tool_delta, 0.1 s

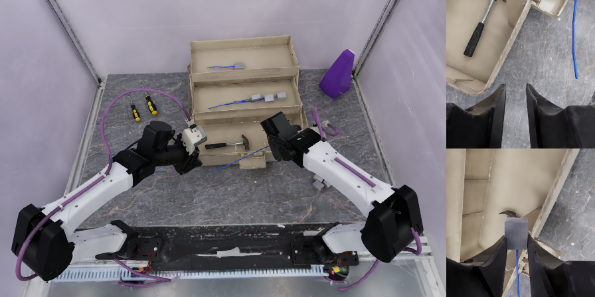R 155 778 469, 22 75 62, 34 54 -77, 24. L -97 783 415, 72 58 39, 48 -1 -88, 21. Camera 943, -2 86 50, 100 2 0

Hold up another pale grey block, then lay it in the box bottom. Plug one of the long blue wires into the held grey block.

R524475524486503504476 L436494484492485513499
